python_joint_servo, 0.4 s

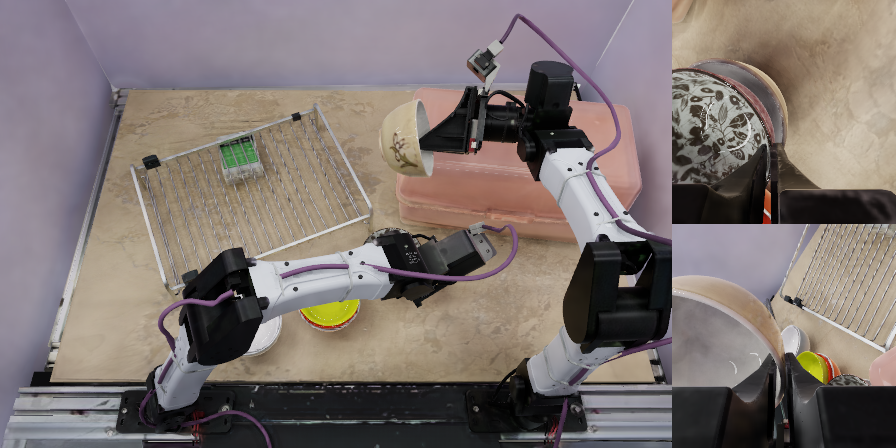R joints 2 95 77 -6 -75 33, 370 -123 294, 20 97 -11, 52 -20 -83, 6. L joints -70 118 99 -44 -21 -4, 213 -117 100, 46 -26 -85, -81 -52 -28, 4. Camera -148 5 966, 48 2 -88, 0 -100 -2
right.servo_j([0.034, 1.656, 1.348, -0.106, -1.308, 0.572])
right.gripper.move(0.006)
left.servo_j([-1.227, 2.066, 1.729, -0.775, -0.375, -0.070])
left.gripper.move(0.004)

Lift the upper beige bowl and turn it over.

right.gripper.move(0.000)
left.servo_j([-1.230, 2.110, 1.731, -0.751, -0.401, -0.070])
left.gripper.move(0.028)
